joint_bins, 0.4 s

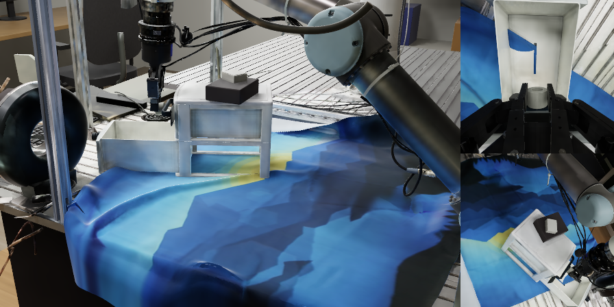R joints -5 -39 24 -78 -89 -31, 829 35 165, 8 0 -100, 46 -89 4, 30. Camera 33 1107 564, 44 -82 -37, -88 -48 1

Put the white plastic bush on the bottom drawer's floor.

127 129 128 122 134 129 1
